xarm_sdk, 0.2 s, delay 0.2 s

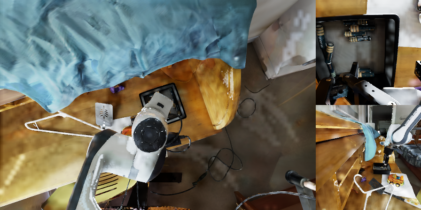R 582 -95 96, 20 4 -98, -26 97 -2, 81. Camera 544 -123 773, 10 0 -99, 0 -100 0
arm.set_servo_cartesian([582.3, -95.3, 95.9, -179.0, 11.4, -164.7])
arm.set_gripper_position(850)

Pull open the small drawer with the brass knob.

arm.set_servo_cartesian([610.9, -104.2, 93.5, -179.8, 14.2, -162.3])
arm.set_gripper_position(849)
